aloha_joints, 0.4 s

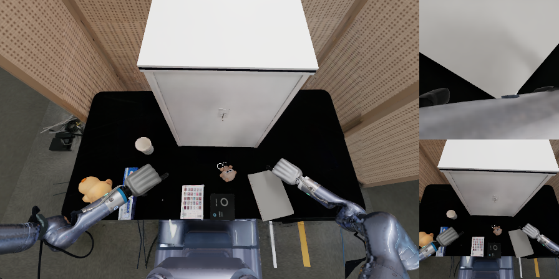R joints 30 -90 -7 -39 -115 62 -2, 366 -356 34, -3 -3 -100, 68 73 -4, 92, tips -12 80 134, -17 156 142, -21 85 84, -35 80 71, -51 87 61. L joints -41 -60 8 -113 85 50 32, 302 194 160, -1 1 -100, 71 -71 -1, 91, tips -18 83 133, -13 159 137, 6 84 83, 22 84 71, 39 90 64. Camera 193 -25 891, 38 0 -93, -1 -100 0
[-0.710, -1.049, 0.143, -1.975, 1.477, 0.872, 0.554, 0.95, -0.018, 0.083, 0.133, -0.013, 0.159, 0.137, 0.006, 0.084, 0.083, 0.022, 0.084, 0.071, 0.039, 0.090, 0.064, 0.528, -1.575, -0.125, -0.689, -2.006, 1.076, -0.039, 0.96, -0.012, 0.080, 0.134, -0.017, 0.156, 0.142, -0.021, 0.085, 0.084, -0.035, 0.080, 0.071, -0.051, 0.087, 0.061]

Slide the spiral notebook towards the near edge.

[-0.710, -1.049, 0.142, -1.975, 1.477, 0.872, 0.554, 1.00, -0.017, 0.083, 0.133, -0.012, 0.158, 0.137, 0.006, 0.084, 0.083, 0.022, 0.084, 0.071, 0.039, 0.090, 0.064, 0.532, -1.616, -0.131, -0.648, -2.004, 1.055, -0.036, 0.99, -0.012, 0.081, 0.134, -0.017, 0.156, 0.142, -0.021, 0.085, 0.084, -0.035, 0.080, 0.071, -0.051, 0.087, 0.061]
